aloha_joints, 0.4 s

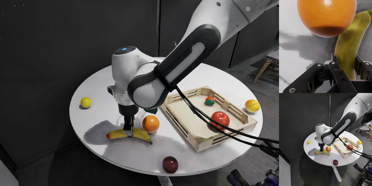R joints 8 55 21 -88 -26 138 -10, 620 312 20, 0 0 -100, -79 61 0, 33. Camera 199 536 531, 69 -45 -56, -56 -82 -3
[0.144, 0.953, 0.375, -1.540, -0.455, 2.411, -0.178, 0.37]

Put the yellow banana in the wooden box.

[0.141, 0.945, 0.375, -1.558, -0.457, 2.420, -0.173, 0.00]
